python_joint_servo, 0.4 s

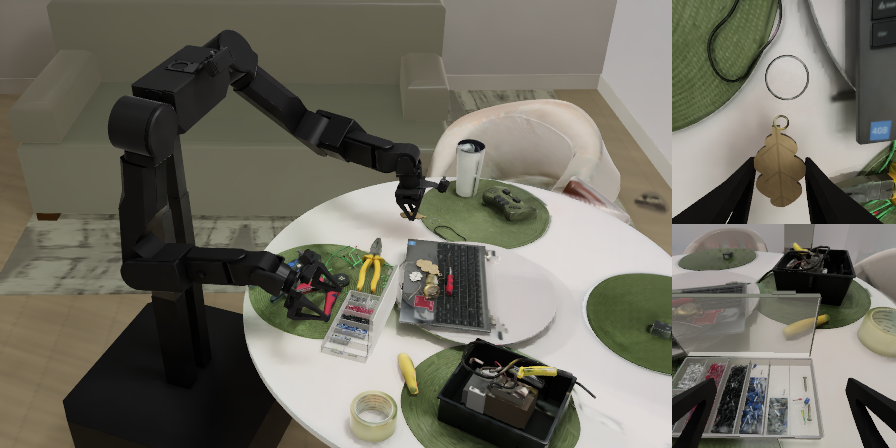R joints 4 5 -1 -105 -6 1 31, 448 -223 121, 94 2 -34, 2 -100 -1, 99. L joints 38 -26 -36 76 38 28 -88, 518 249 84, 15 -1 -99, 6 -100 2, 37. Camera 909 -1469 1244, -28 78 -56, 94 34 0
right.servo_j([0.063, 0.086, -0.010, -1.834, -0.103, 0.012, 0.550])
right.gripper.move(0.099)
left.servo_j([0.656, -0.448, -0.628, 1.322, 0.666, 0.489, -1.537])
left.gripper.move(0.037)

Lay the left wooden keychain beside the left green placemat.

left.servo_j([0.570, -0.638, -0.651, 1.466, 0.779, 0.389, -1.484])
left.gripper.move(0.000)
